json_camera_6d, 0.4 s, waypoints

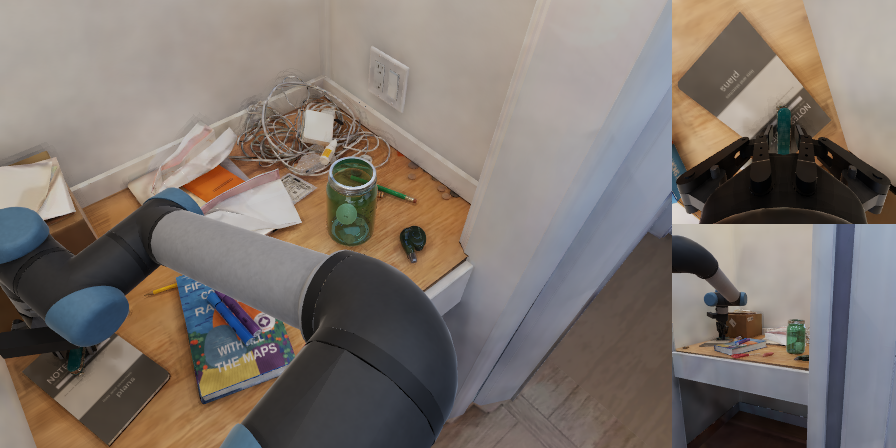R -426 201 779, -13 66 74, -96 9 -25, 35. Camera 759, 0 -64 -76
{"arm": {"position": [-0.426, 0.201, 0.779], "rotation": [0.230, 0.746, -0.625, -0.964, 0.087, -0.250], "gripper": 0.035}}

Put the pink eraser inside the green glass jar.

{"arm": {"position": [-0.415, 0.176, 0.753], "rotation": [0.231, 0.745, -0.626, -0.964, 0.088, -0.251], "gripper": 0.035}}
